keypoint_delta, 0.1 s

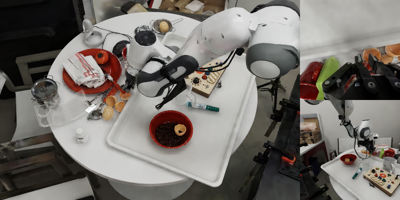R -89 1093 819, -20 97 13, -58 -1 -82, 19. Camera 1148, 0 82 57, 100 1 0

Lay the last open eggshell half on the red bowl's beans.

R490515497495499500500500507
